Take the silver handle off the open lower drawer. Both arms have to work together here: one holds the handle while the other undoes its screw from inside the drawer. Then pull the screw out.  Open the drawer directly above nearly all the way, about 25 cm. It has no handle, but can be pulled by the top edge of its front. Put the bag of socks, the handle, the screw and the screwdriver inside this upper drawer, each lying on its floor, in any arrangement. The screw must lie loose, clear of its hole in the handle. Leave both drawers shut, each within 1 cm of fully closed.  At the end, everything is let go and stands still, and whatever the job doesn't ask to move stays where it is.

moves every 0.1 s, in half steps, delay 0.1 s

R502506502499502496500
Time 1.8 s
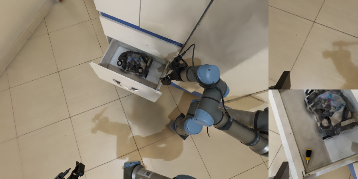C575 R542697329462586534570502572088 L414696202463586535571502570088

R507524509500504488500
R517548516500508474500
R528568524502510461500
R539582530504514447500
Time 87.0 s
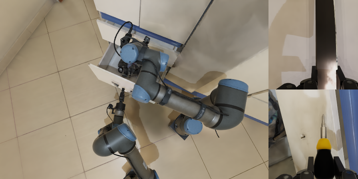C575 R513685368527576559544436563027 L474774328514500599500400500023

R504474499498484486490
R502480502498486488490
R502486502501490492490
R502486502501494494490
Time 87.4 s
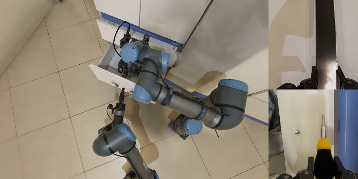C575 R514681368528575560533434567027 L474774328514500599500400500023

R500492500
R500494500
hold
hold
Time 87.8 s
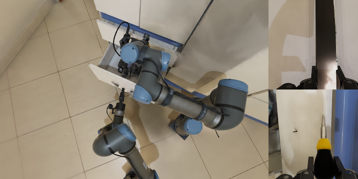C575 R514680368529574561532433567027 L474774328514500599500400500023

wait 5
R504502512507494503490
R510506523511488504490
R515508530515484506490
R514504526513488506490
R512504526513490506490
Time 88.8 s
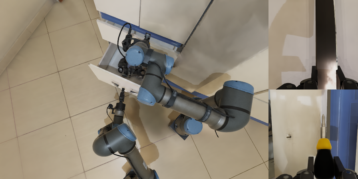C575 R516682373521570568529429564027 L474774328514500599500400500023

R512504526513488506490
R515508530515486506490
R514506524513488506490
R514506526511492504490
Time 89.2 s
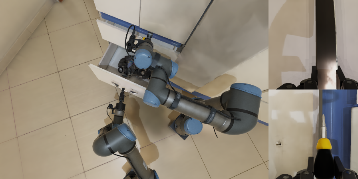C575 R518683378513564575527424560027 L474774328514500599500400500023

R512504526507496503490
R515506530504496501490
R515506530504496501490
R511508519
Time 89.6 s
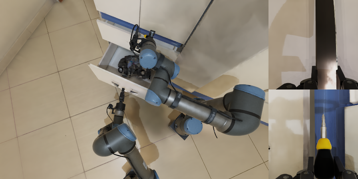C575 R520683383510562578526423558027 L474774328514500599500400500023

R509510517
R511512519
R509512517
R506514511
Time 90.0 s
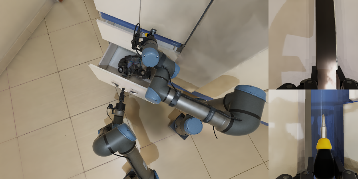C575 R521685386509561579526422557027 L474774328514500599500400500023

R503514508
R505514505
R502510502
R502508500
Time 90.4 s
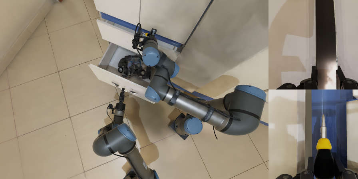C575 R522686387509561579526422557027 L474774328514500599500400500023

R502508500
R499508492
R496508486
R493510481
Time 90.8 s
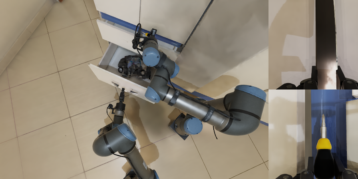C575 R522686386509561579526422557027 L474774328514500599500400500023

R491510481
R491510483
R500500500500500500490
hold
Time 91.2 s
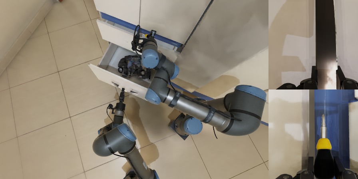C575 R520686384509560579527422556027 L474774328514500599500400500023

R508498515
R509500517
R508500513
hold
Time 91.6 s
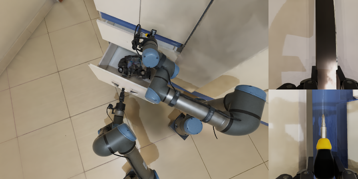C575 R521686386509560579526422556027 L474774328514500599500400500023

hold
R500502500
R500504500
R500506500
R500506500
R502504500
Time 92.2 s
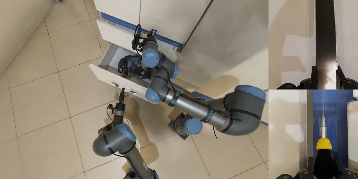C575 R521686386509560579527422556027 L474774328514500599500400500023

R502504500
R502504500
R502504500
R502504500
R502504500
R502504500
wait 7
R499504496
R499504494
R497504492
R497504492
R494504491
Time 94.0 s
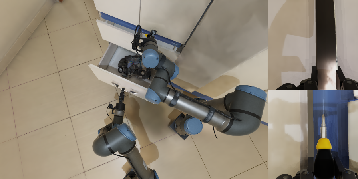C575 R521686385509560579527422556027 L474774328514500599500400500023

R494504489
R494504489
R496504490
R496504490
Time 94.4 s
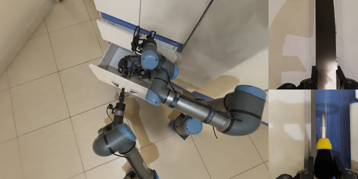C575 R520686384509560579527422556027 L474774328514500599500400500023

R496504490
R496504490
R497504492
R497504494
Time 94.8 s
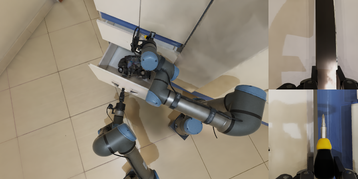C575 R520686382509560579527422556027 L474774328514500599500400500023

R497504494
R497504494
R497504494
R497504494
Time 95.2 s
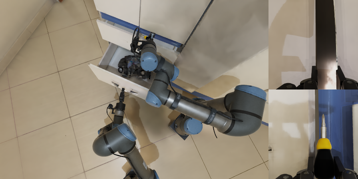C575 R519686382509560579527422556027 L474774328514500599500400500023

R497500494
R497500494
R499498494
R499498494
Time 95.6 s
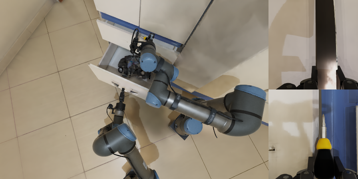C575 R519687381509561579526422557027 L474774328514500599500400500023

R499498494
R499500496
hold
hold
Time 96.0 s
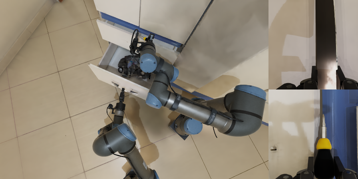C575 R519687380509560579526422557027 L474774328514500599500400500023

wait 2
R501490504504500497490
R503482508508498497490
R506484513512498496490
R506494513510498498490
R506500513510498496490
